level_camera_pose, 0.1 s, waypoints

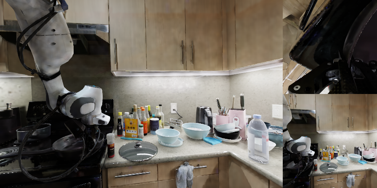R -283 301 588, -18 97 15, -74 -23 64, 7. Camera 396, 0 1 100, 100 3 0
R429575397482597515426477564007

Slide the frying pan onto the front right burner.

R430575397482597515427476564040
